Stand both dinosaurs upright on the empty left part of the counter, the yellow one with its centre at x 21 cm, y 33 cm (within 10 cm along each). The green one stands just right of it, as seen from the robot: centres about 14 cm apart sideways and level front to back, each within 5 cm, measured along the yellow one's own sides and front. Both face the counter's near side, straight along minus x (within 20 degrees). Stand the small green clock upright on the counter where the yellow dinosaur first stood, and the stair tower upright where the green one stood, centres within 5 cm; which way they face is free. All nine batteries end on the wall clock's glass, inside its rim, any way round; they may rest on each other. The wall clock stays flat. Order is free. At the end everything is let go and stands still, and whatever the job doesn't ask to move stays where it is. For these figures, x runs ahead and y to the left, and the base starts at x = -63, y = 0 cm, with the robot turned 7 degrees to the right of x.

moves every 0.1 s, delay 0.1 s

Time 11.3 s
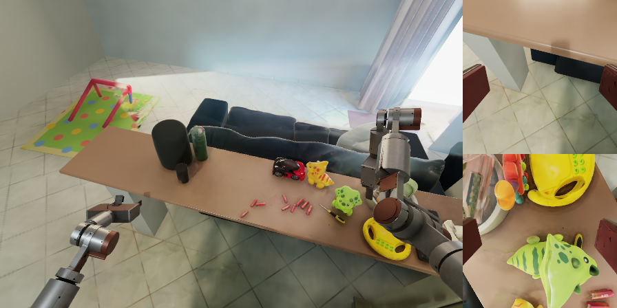C546 R637676373526593474428501431084e595615316 L391702376499568573600500501085e388655238 E500547

B518508522
B518508522
B518509522
B518509522
B517509522
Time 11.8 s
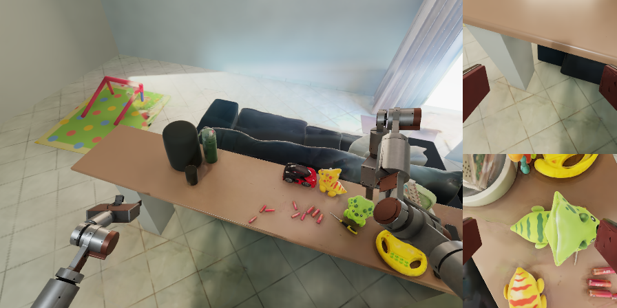C547 R641681367526593474428501431084e599620310 L395707370499568573600500501085e392659232 E500547

B517508522
B517508522
B518508522
B518508523
B518508522
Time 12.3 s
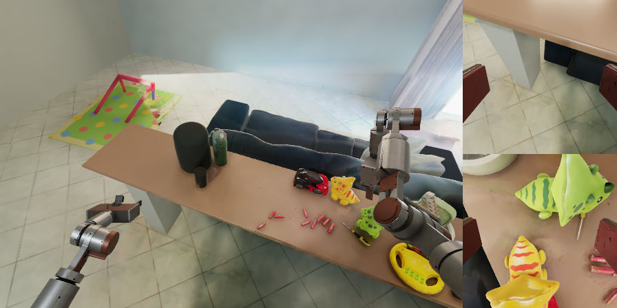C547 R638681365526593474427501431084e595620308 L392707370500568573600500500085e388659232 E500547

B518508522
B518508522
B518508522
B517508522
B517508523
